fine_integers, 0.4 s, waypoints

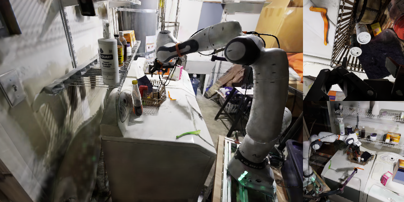R 662 -326 196, 18 -24 -95, 79 62 -1, 75. Camera 265 658 630, 34 -78 -53, -90 -43 6
66187,-32599,19588,12530,25754,-2032,7483

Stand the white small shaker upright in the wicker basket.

65009,-31382,23880,12382,26262,-1681,8480
